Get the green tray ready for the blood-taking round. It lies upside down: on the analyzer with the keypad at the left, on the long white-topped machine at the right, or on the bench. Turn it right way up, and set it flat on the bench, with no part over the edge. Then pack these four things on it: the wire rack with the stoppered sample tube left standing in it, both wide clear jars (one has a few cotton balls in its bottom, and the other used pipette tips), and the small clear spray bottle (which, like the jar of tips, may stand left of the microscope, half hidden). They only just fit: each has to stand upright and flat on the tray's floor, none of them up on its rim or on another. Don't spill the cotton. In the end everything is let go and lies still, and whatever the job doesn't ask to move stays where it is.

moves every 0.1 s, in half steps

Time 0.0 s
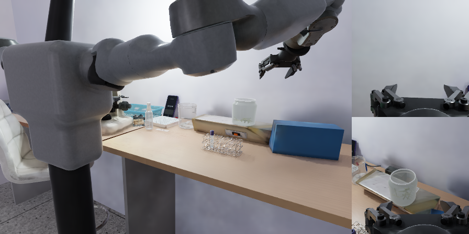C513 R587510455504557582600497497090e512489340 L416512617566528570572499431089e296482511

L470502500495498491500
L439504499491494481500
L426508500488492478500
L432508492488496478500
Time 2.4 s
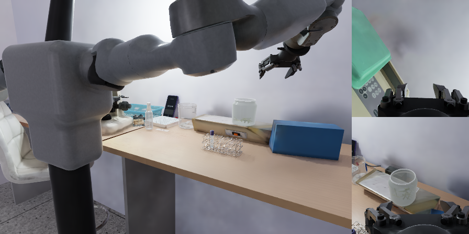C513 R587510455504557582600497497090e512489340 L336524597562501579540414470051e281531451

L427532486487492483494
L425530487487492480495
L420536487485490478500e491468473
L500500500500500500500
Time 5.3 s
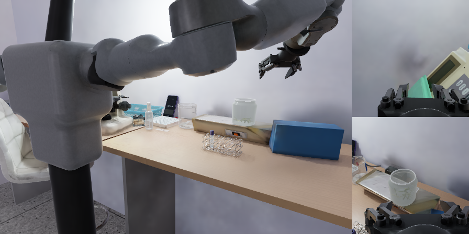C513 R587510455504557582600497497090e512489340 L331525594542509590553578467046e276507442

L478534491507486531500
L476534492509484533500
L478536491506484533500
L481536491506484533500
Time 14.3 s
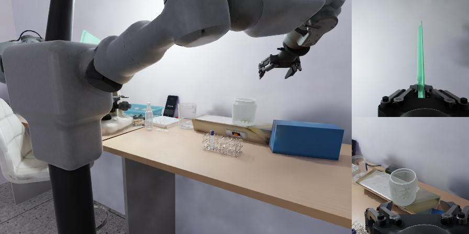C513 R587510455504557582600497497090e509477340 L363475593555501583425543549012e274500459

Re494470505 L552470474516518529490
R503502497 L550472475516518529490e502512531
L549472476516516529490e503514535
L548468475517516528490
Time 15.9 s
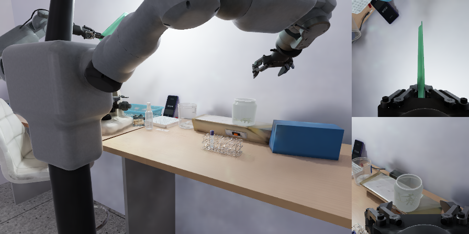C513 R581508458503552585599489503090e504471339 L405460568586519547466452581012e282501492

R450486516510486485500 L532490481515512510490
R441484522514484479500 L539490475519518515490
R448490518510486485500 L532490479515516510490
R448488518510486485500 L530490480517514509490
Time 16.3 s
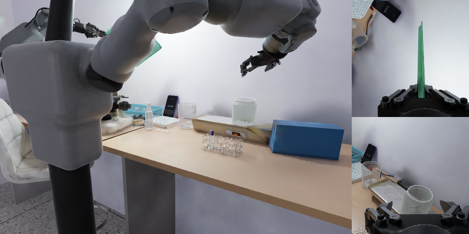C513 R571505462500545589596476512090e500473335 L412459563589522540480440577012e285501499

R440484523514484479500 L539492475519516512490
R448488518510486485500 L533494477514514509490
R448488515510486485493 L532494479515516508490
R440484520514484479493 L538494473521520511490
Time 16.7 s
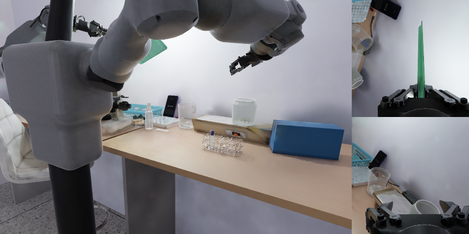C513 R560502466496537593590461519087e496475332 L420458558591525532495429570012e289499505

R447488516510488485495 L533496477517514509490e512480519
R448488515510486485492 L530496480515514508490e511476515
R440482520514482479493 L538500473519518509490
R450488516510486485495 L532500479515516508490
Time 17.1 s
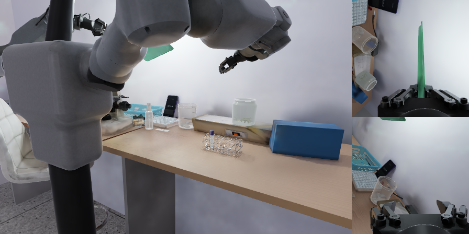C513 R549499470490530595582448525078e494478330 L427458552593528525508420560012e292496510

R448486515510486485492 L532502479515516508490
R438482519514484479493 L539502475519518509490
R450486516510486485495 L532504476515516508490
R448488515510486485492 L531504477515516505490
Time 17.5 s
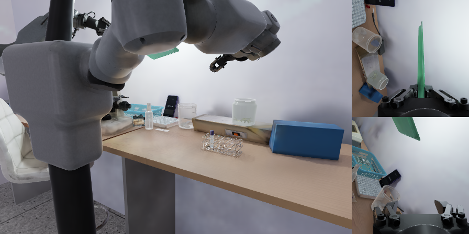C513 R539496473484524596572436528070e493481329 L434458547594531517519414548012e297493515

R440484520514484479492 L536506475520520506490
R446488518510486485495 L532508476514516506490
R446486518510486485491 L531508477515516505490
R437482520512482481492 L535510470520522506490
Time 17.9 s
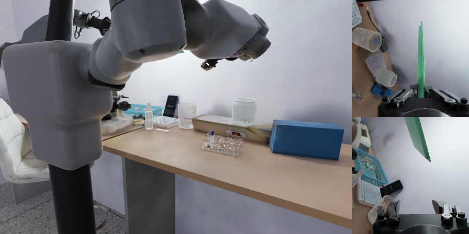C513 R528493476477518596560425529061e493484328 L440460541594533509529410532012e301491519

R447486516510484485494e515538502 L531510477514518506490
R448484518510486485490e518544502 L529510478514516503490
R435478522514482479492 L535514470520520504490e519480515
R443480518512484483494 L531514474514516503490e517480512
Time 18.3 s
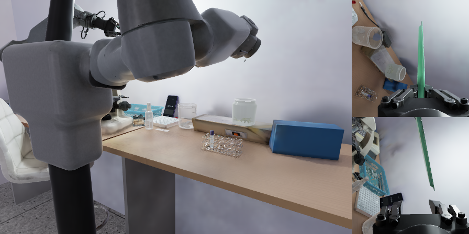C513 R517490480469514594546416528050e496491329 L447462535593537500536408516012e305489523

R448484518510486485495 L526510478514516503490
R447484519512484483500e528540512 L528510477515518502490
R446484518510484485500e531546515 L528512474513516502490
R464486511507490490500 L517508487508510500490
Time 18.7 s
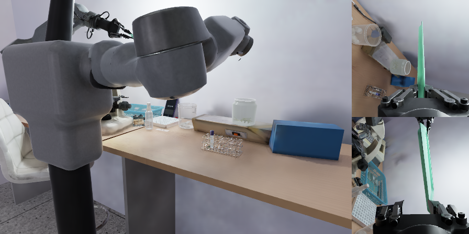C513 R508487483462512592534410526047e500497331 L452465530592539494539408502012e309486526

R473490512506492492500 L515506489507510499490
R474492513506492492500 L515506489506510500490
R473494512506492492500e522526515 L515508489506508500490
R478494509505494493500e521530514 L512506492506506500490e504488502
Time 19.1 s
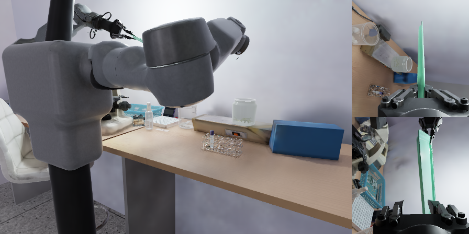C513 R504486485458511590528407524046e503500333 L454466528591540490540408494012e311486527

R480492508504494496500 L510504490503506500490e503486500
R483494508503494494500 L510502490503506500490
R483496508503494494500 L510502493504506499490
R483494508504494496500 L510502493504506499490
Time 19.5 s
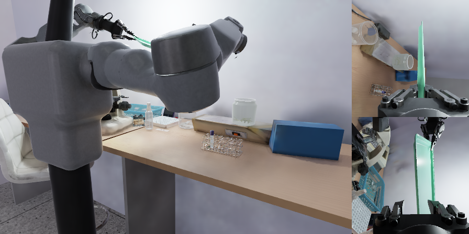C513 R501484486456510589524406522046e506502334 L456467526590541488540409489012e312484528

R484496506503496497500e514522512 L509502495
R490498504e510520507 L506502497
R493494501
R499500501
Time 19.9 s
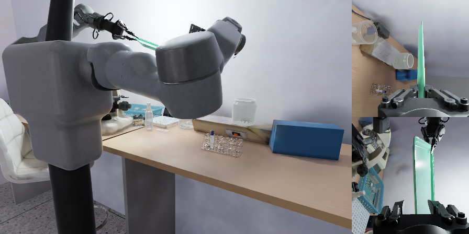C513 R500484487455509589523405522046e507504335 L456467525590541487540409488012e313484528

hold
hold
hold
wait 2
R489502524500500497500
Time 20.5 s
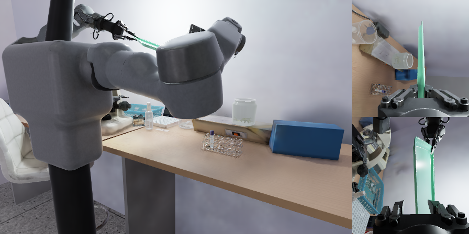C513 R500484488455510589523405522046e508504336 L457467525591541487539409488012e313484528

R477504549500498497500
R465504554
R470506547
R476504536499496499500
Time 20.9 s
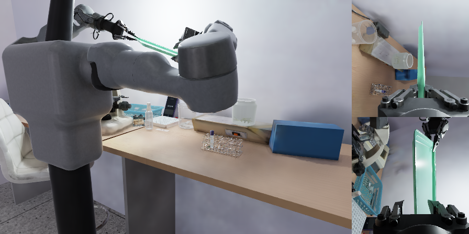C513 R496485497454510588521405522046e515503342 L457467525591540487539409488012e313484528

R484504521
R489500518
R491500519
R489502518
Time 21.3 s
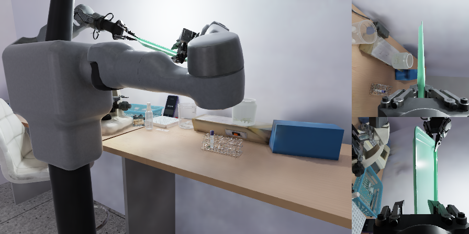C513 R494485501454511588521405522046e519503346 L457467525591540487539409489012e313484528

R490502515
R491502514499498499500
R491502514
R494500514
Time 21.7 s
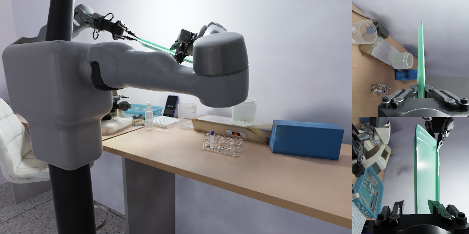C513 R492485504453511588520405523046e521502348 L457467525591540487539409489012e313484528

R495500513
R498500507500500500460
R500500503500500500460
R501500501500500500466
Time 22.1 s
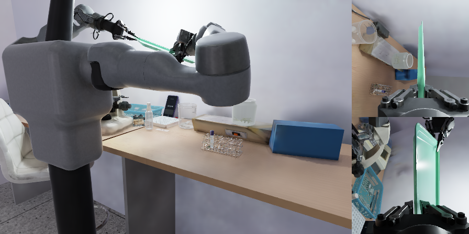C513 R491486505453512587520405523012e522502350 L457467525591540487539409489012e313484528

R500500500500500500485
R500500500500500500492
R500500500500500500492
R500500500500500500492
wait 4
L500500500501500501521
L500500500501500501521
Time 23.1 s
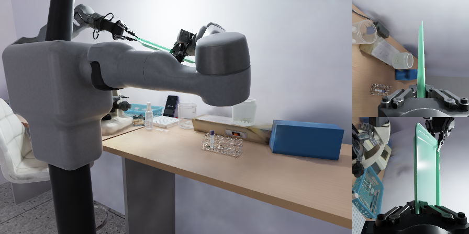C513 R491486505453512587520405523009e522502350 L457467525590541487539409488021e313484528

L500498500500500500517
L499500501500500500505
hold
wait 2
L473488506
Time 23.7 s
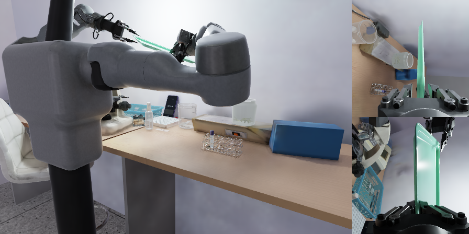C513 R491486505453512587520405523009e522502350 L456467525590541487540409488032e312484528

L446476509
L446468512
R500528489497500497492 L447472511
R502556479496502493492 L440474515
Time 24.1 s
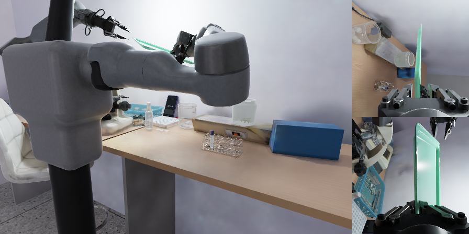C513 R491489504453513587517404524009e521502348 L444462527590541487540409488032e307486524

R501568475495504494492 L438470519
R498568474495504494492 L440472520
R498570474495502491492 L437474520
R497570476493502493492 L435474524
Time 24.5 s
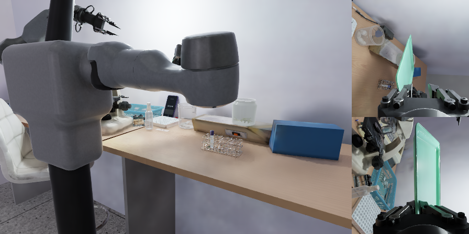C513 R491503499456519588512404526009e515501342 L431457531590541487540409488032e302487519

R498548483496502496492 L455480517
R496546481496502496492 L457480518
R498558480496502493492 L444480519
R495568477495502494492 L434472526
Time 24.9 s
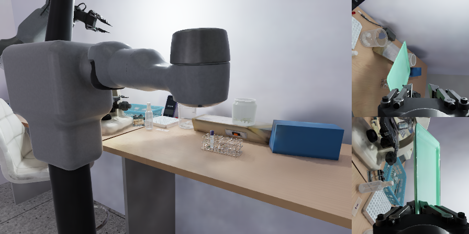C513 R491513496458523588507404529009e510501338 L420454535590541487540409488032e299489517

R495548483 L455478517
R495548483496502496492 L455480517
R495560480496502493492 L444480519
R494568476495502494492 L434472526e487494483
